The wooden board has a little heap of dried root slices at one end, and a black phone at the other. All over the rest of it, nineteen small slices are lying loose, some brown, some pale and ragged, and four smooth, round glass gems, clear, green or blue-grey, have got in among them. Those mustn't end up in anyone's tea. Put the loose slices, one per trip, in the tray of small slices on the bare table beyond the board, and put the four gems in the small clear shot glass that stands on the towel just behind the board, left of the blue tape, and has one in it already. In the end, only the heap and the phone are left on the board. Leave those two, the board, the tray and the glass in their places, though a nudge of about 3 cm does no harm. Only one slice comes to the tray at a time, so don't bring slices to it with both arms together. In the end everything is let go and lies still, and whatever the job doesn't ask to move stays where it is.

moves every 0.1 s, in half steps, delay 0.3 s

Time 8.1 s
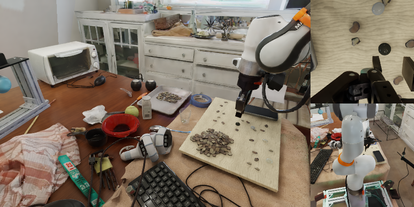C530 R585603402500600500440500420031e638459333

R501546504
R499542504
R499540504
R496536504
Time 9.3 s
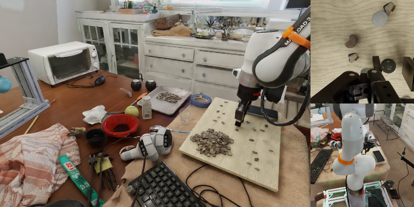C530 R586613401500600501438500421031e632462338

R496512507
R497510508
R498506507
R500504506
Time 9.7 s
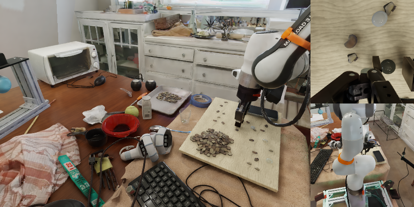C530 R586614401500600500439500421031e631462338

hold
hold
hold
hold
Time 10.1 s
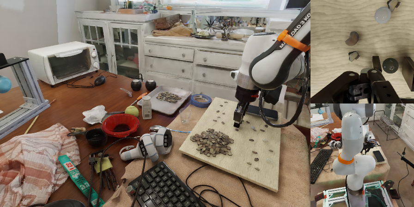C530 R585615402500600500440501420031e630463339

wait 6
R503500497
R503504497
R503504497
R503502497
R503502497
R503502497
R503502497
R503502497
R503502497
R503502497
R503502497
R503502497
R503502497
R503502497
R503502497
R503498497
R503494497
R503496497500500500469
R503496497500500500469
R503496497500500500471
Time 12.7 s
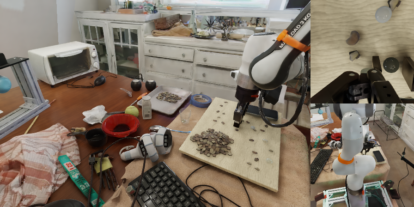C530 R585615402500600501440500420031e630463339

R503498500499500499481
R503498500499500499484
R503498500499500499484
R503498500499500499484
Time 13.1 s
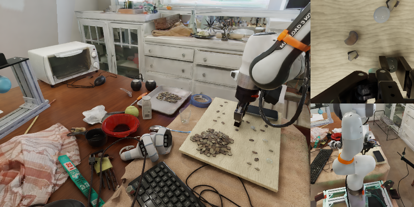C530 R585615402500600501440500420017e630463339

R503498500
R503498500
R503498500
R503498500
R503498500
R503498500
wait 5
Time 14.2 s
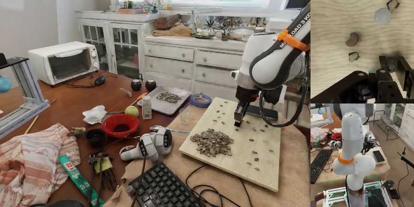C530 R586615402500600500440500420017e630463339

hold
R490470504504498504490
R484440507506498509490
R472416511508498511490
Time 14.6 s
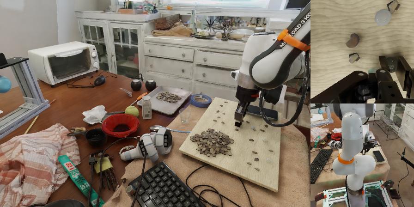C530 R586615402501600500440500420017e630463339

R462400512508498514490
R449400511510498516490
R440406511510498516490
R431416512508498514490
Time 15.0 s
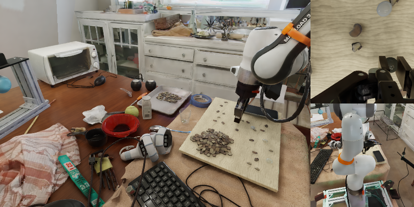C530 R584609403498600502442501419017e634461337

R425424512508500514490
R419428515508500514490
R416430515508500514490
R415430513508500514490
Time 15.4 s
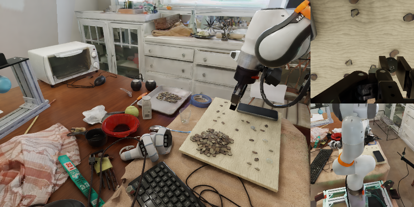C530 R577596406491599506444500417017e641459332

R415430513505500514490
R415430513505500514490
R414430514505500514490
R412430513507502516490
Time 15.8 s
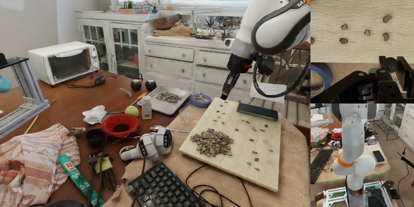C530 R567586409485598511446501416017e642458330

R411430512505502517490
R432450505503502514490
R453470498500502508490
R472488494497504506490
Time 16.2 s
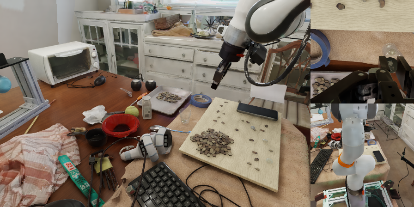C530 R557576413480597515448502415017e642458329

R480496491499504504490
R480498491499504504490
R480498491499504504490
R482498493
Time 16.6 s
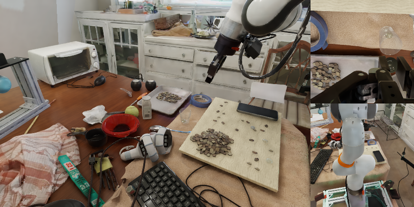C530 R552572414477596516448502414017e642458329

R486498497
R493498501
R496500504
R499502504
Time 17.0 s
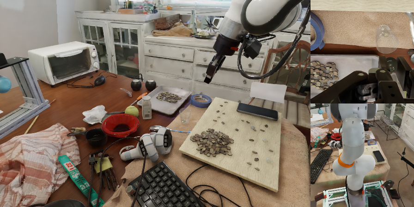C530 R551571413476596516447501415017e642458328

R499502504
R499502504
R499502504
R499502504
R499502504
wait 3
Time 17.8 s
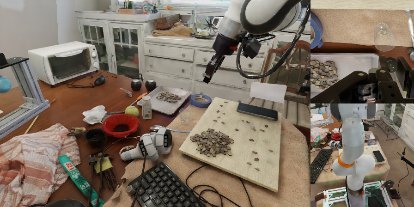C530 R550571413475596516447500415017e641458328

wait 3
R489524503494500494490
R476548507492500489490
R465570509489500483490
R455584508485498479490
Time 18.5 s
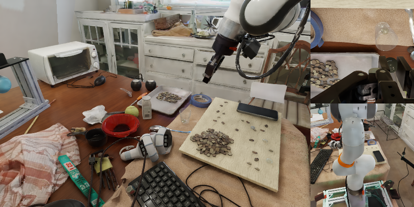C530 R550571413475596516447500415017e640458329

R450590509483500477490
R449588511483500477490
R462562509487500481490
R466554508489500483490
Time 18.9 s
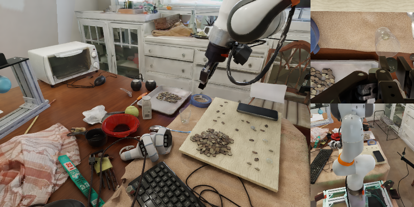C530 R546580414481597512447500415017e632461333

R470546504489500486490
R475542503489500486490
R480530500492500489490
R483526500492502489490
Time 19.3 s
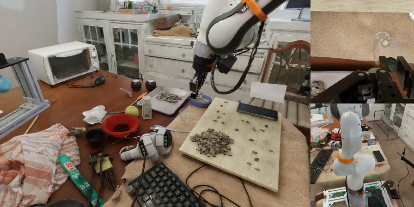C530 R540591416489599508447501415017e621467340

R487522498492502489490
R489520497492502489490
R490518496492500491490
R492518497492500491490
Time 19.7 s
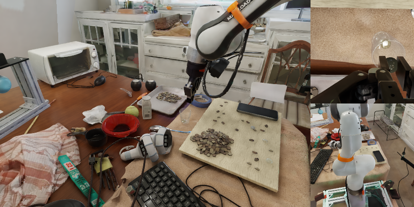C530 R537596417494600505447501415017e615471343

R493516496493500493490
R493516496493502493490
R496514496493502493490
R499508493493502493490
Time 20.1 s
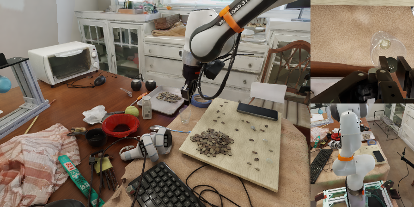C530 R535599418496600503447501415017e611474345

R502504493494500494490
R503500492494500494490
R504496490496500496490
R506496492496502496490
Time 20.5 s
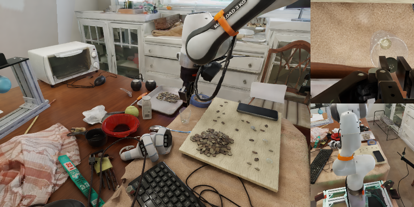C530 R533602418498600502447501415017e609476346

R507496490496502496490
R506496492
R503496494
R503498497
